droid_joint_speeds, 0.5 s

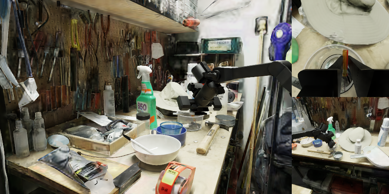R joints -33 142 133 -37 7 14, 531 -365 60, 51 -47 -72, -74 -67 -8, 8. Camera 323 474 290, 45 -87 -19, -89 -46 -1

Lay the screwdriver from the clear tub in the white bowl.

[-0.01, -0.14, -0.08, 0.18, -0.01, -0.01, 1.00]
